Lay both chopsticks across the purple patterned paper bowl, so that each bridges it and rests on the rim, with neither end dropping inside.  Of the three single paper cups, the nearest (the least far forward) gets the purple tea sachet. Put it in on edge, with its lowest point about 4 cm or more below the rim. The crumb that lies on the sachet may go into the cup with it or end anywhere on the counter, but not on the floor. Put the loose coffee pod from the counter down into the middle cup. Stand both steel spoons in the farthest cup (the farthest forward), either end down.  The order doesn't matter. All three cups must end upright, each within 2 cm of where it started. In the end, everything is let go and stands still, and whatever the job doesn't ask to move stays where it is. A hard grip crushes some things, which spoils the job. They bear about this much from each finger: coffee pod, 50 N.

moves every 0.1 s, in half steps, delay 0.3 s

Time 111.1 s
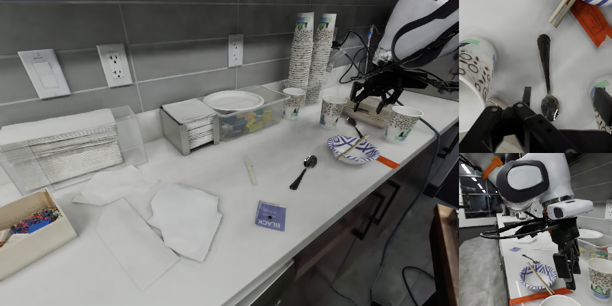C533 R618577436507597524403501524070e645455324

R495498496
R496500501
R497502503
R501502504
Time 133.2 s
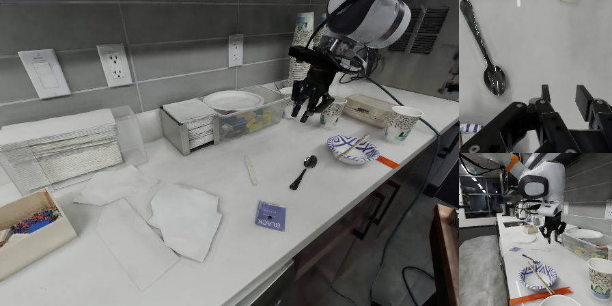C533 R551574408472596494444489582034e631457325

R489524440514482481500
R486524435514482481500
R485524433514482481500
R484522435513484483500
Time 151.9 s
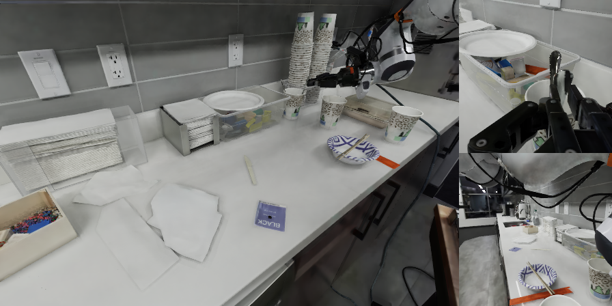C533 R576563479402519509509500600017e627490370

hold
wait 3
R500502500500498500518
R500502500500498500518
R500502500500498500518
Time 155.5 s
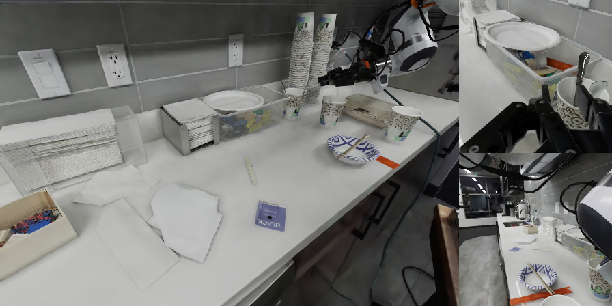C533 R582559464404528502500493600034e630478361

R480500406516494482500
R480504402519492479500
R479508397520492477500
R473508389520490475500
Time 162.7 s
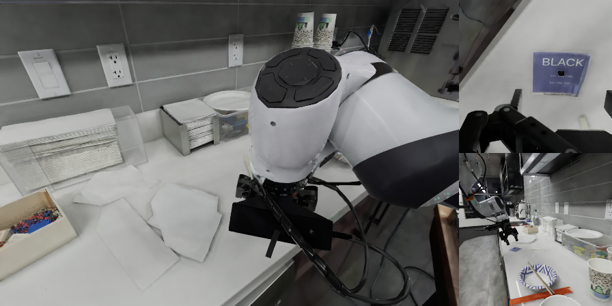C533 R524593339512590541403501525088e612462312

R489536501499502502500
R489532503
R489524503
R486524504
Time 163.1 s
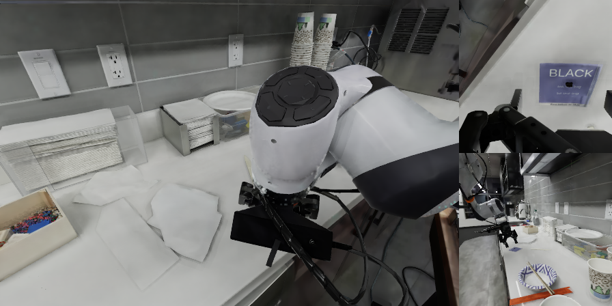C533 R525597338513590541404502527088e610463312

R486524504
R486524504
R486520504
R485516502
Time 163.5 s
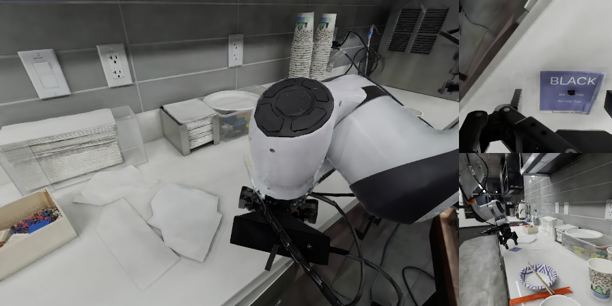C533 R525600338513591540404502528088e608464312

R485512502
R484508504
R484508504
R484508504
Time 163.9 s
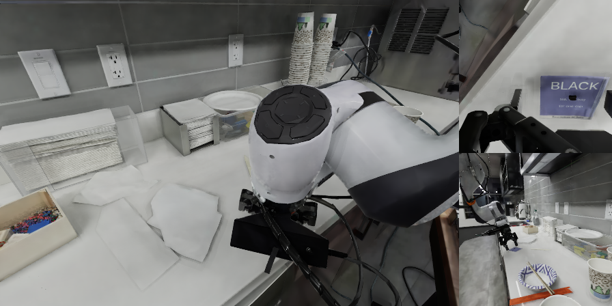C533 R525601338513591540404502528088e608464313

R486508504501502502466
R489506503502502501466
R491504502500500500469
R496502501500500500480
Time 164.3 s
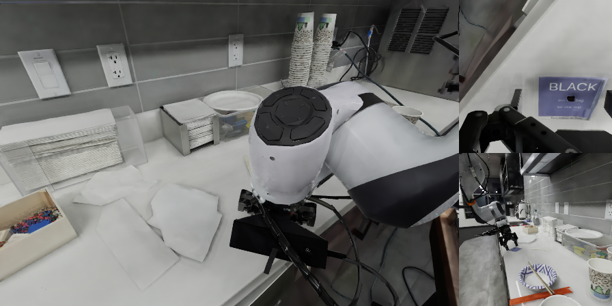C533 R524602338512591540404501528085e607464313

R502500499501500498489
R502500499501500498489
R504500499501500498489
R504500499
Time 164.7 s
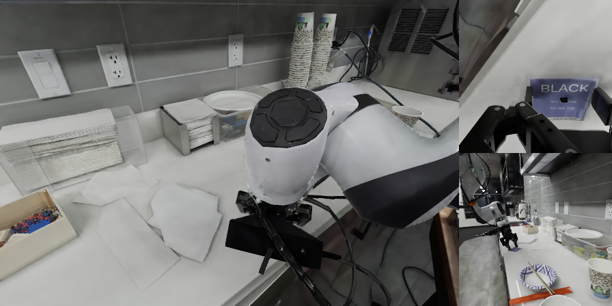C533 R523601338512590541404500528066e606465313

R504500499
R504500499
R504500499
R504500499
R504500499
R504500499
R504500501
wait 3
R507480504
R510460507
R532438524
R555418540498496501490
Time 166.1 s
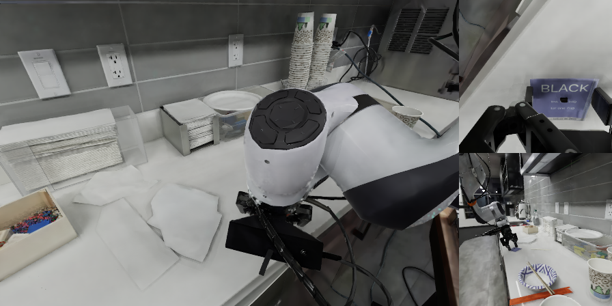C533 R523601338513590541404501528066e607464313

R575418550496494501490
R593424551494494500490
R600434549493494502490
R582450531493494502490
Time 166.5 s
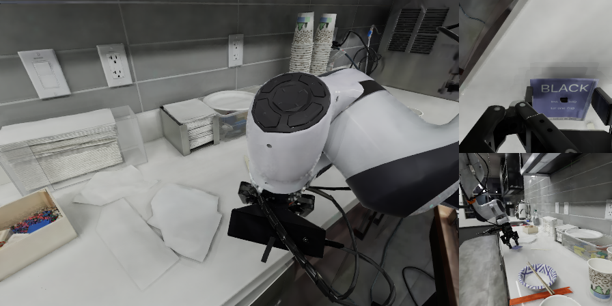C533 R526594343513589543404500528066e612462312

R579458528493492504490
R577460529493490504490
R583460538493488504490
R570466532493490504490
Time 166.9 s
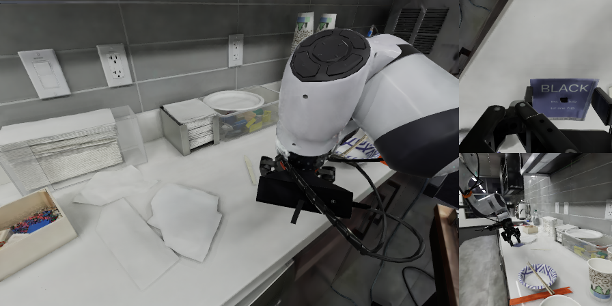C533 R537587351514589544404501527066e624457312

R571466534492490506490
R573464535494488506490
R582464541494488506490
R567468533494488505490
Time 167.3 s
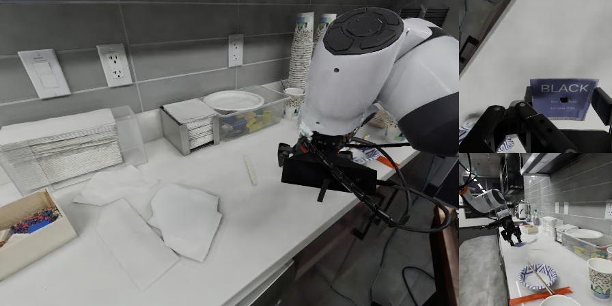C533 R546582358513589543403502525066e633454310

R571468536496488505490
R572468538496486505490
R578468547498486506490
R566472539498486508490
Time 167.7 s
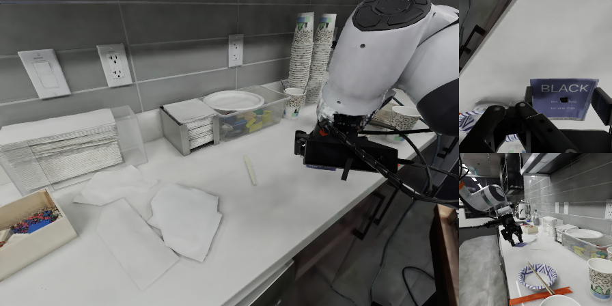C533 R556579364513590542403503523066e643453309

R568474537498486508490
R572474538500486506490
R578472545500484506490
R565476534500486506490
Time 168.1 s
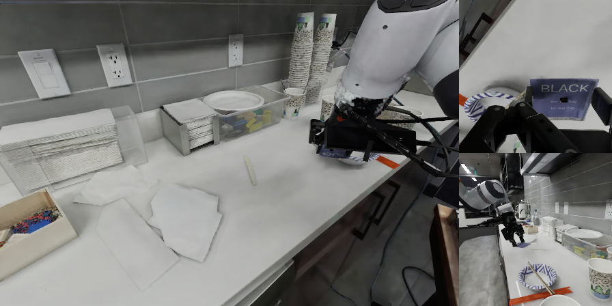C533 R565575371512590541402503521066e651452307

R567476535500486506490
R571478536500484506490
R579478543500484506490
R565480532500486506490
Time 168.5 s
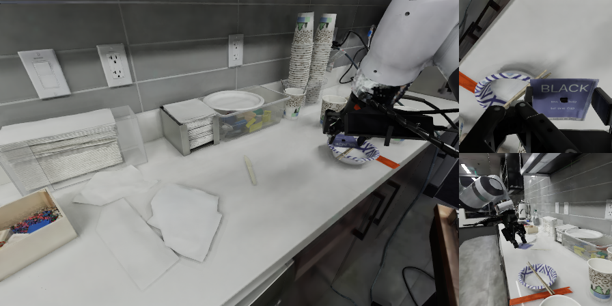C533 R575572378510590542402503518066e660453304

R567480533500486508490
R570480532500484506490
R578480538500484506490
R564484530502486507490
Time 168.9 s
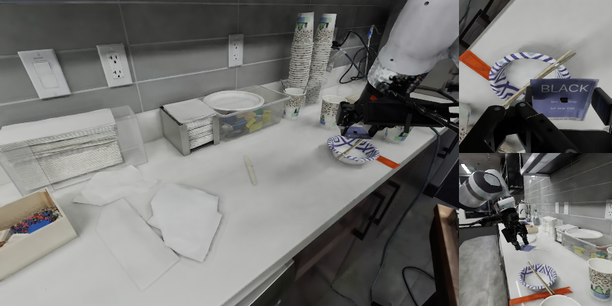C533 R585570385509591542401503514066e667454301

R567484529502486507490
R569486529502486507490
R578486534502484507490
R563486525502486507490e557526463
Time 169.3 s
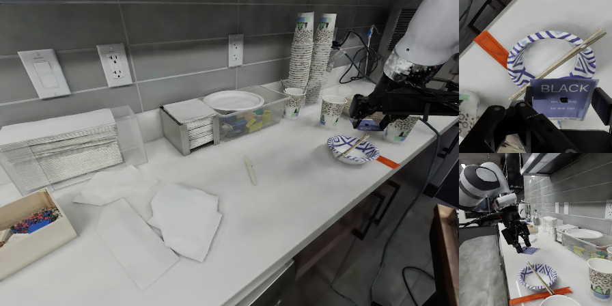C533 R595568392508591541401503511066e673456298

R566486524502486507490e556528460
R566486524502486507490
R575486529502484507490
R561488520504486507490
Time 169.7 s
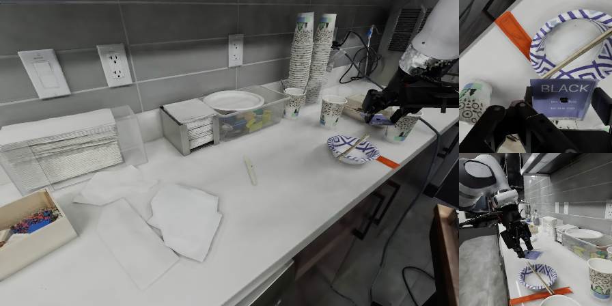C533 R606567398506591541400503508066e678458295

R563490521505486506490
R566490522505486506490
R575490527505486506490
R560490522505488506490
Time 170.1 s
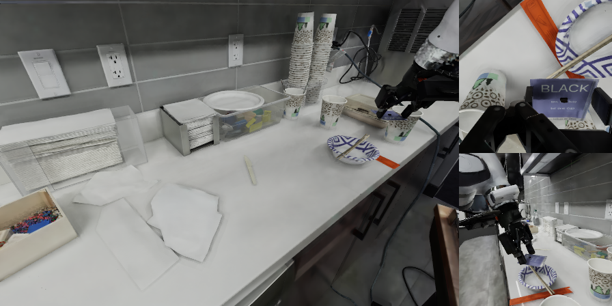C533 R617566403505591541400503505066e683461292

R561488525505488506490
R565486528505486506490
R575486535506486506490
R560484531506488506490
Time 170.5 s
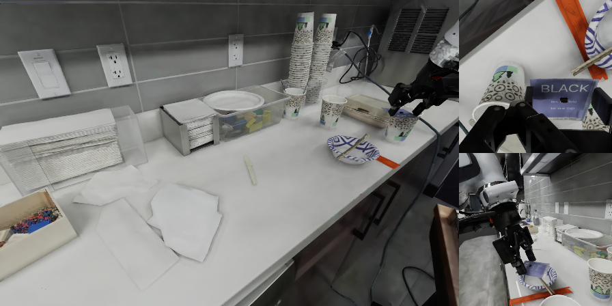C533 R628566407503592540400502503066e686463290

R564488532507488504490
R565490532507488504490
R576494538507488504490
R561494533508490502490
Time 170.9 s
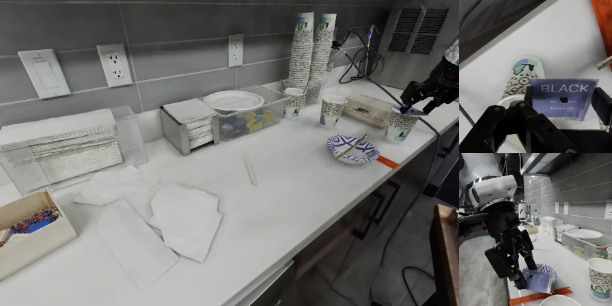C533 R639566412501592540400501500066e688464288

R539488524491492502490
R516482515475492501490e521504535
R499476510460492500490e514496563
R488472513451492502490
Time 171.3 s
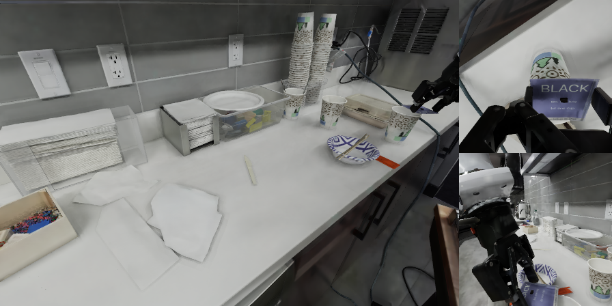C533 R649567416500592539400501498066e691465290

R485472516449492501490
R488474519448494501490
R493476523448494499490
R494476525448494499490
